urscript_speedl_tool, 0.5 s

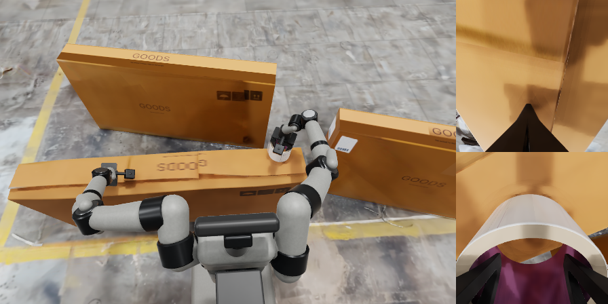R 242 1110 691, -6 100 -7, -92 -2 40, 57. L -550 1165 560, -25 93 26, 5 28 -96, 0. Camera 1924, 0 86 51, 100 1 0

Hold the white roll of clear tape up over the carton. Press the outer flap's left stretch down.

speedl(in_tool([0.069, 0.067, -0.054, -0.23, -0.05, -0.28]), a=5) # right
rq_move(0) # right
speedl(in_tool([0.002, 0.003, 0.012, 0.00, 0.00, 0.00]), a=5) # left
rq_move(255) # left
